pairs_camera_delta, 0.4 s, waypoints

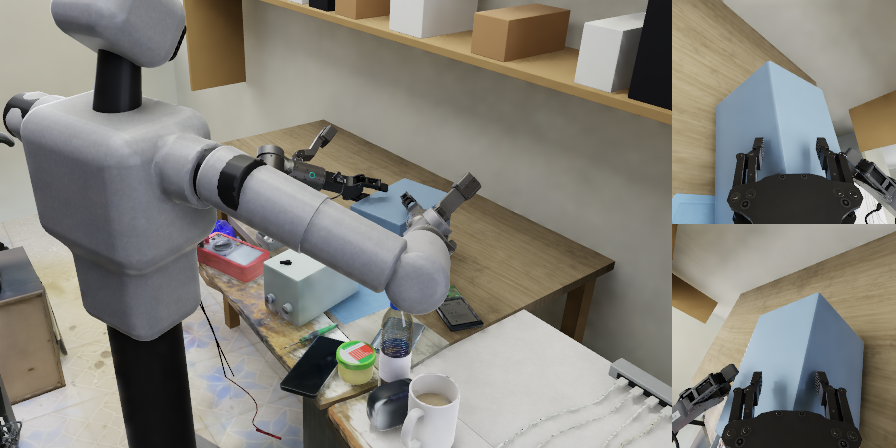R 180 -31 1498, 7 -18 98, 68 73 9, 59. L 93 -71 1575, 91 20 37, 42 -35 -84, 58. Camera 831, 1 -88 -47

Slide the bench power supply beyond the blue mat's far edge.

R: position x=+17 y=-13 z=+15 rotation rx=+0.8 ry=+4.3 rz=+1.2 grip=-3 | L: position x=+44 y=-11 z=+11 rotation rx=-2.3 ry=+2.0 rz=+1.1 grip=-3
